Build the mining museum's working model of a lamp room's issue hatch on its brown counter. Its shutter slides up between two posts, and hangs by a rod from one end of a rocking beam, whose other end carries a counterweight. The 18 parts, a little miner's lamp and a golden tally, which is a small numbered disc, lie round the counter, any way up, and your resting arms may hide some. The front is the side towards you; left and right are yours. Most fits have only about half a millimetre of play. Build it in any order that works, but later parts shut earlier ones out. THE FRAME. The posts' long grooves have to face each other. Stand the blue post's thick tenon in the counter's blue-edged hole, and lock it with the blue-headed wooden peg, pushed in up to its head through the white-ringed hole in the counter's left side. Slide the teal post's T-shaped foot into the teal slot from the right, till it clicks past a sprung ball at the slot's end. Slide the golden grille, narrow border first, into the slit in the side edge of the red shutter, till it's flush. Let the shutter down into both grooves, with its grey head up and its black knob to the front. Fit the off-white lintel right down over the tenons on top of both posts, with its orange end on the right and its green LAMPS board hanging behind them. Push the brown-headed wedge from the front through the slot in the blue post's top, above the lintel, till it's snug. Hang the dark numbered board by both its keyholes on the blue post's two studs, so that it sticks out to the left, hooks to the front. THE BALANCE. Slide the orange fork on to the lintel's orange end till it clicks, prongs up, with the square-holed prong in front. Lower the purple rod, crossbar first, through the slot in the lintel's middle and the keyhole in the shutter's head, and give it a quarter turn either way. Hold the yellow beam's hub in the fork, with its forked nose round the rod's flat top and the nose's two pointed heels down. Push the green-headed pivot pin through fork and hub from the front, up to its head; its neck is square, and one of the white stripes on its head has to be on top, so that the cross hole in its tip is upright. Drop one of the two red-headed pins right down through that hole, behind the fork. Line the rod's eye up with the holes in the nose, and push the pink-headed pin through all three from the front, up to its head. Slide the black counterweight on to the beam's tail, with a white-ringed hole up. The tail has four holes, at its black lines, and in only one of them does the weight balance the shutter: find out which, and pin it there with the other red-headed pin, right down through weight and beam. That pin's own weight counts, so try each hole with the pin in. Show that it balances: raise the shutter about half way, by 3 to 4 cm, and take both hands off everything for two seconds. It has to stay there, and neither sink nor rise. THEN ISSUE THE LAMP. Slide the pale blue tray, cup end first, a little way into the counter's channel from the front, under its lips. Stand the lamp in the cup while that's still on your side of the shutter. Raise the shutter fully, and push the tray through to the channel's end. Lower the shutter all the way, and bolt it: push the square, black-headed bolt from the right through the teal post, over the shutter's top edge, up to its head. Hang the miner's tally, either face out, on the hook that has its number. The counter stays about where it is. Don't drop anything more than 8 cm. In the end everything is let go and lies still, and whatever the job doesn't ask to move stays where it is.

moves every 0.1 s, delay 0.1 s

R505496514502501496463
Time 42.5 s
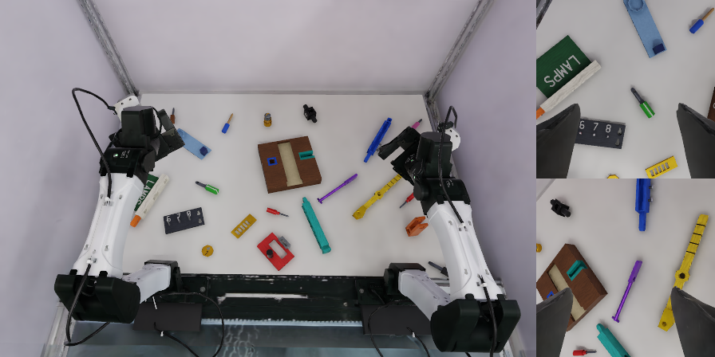C561 R582688374510554583577548459088 L423677376476562575588482543087

R509493528505502492463
R509492528505502492473
R512489537507503490500
R513484543508503489500
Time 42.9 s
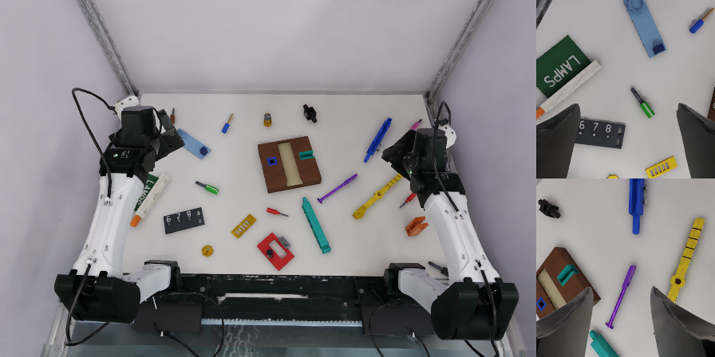C561 R583692378513557581579544457051 L423677376476562575588482543087

R514484549509504488500
R514488553508504488500
R514490552508504488500
R514490553508504487500
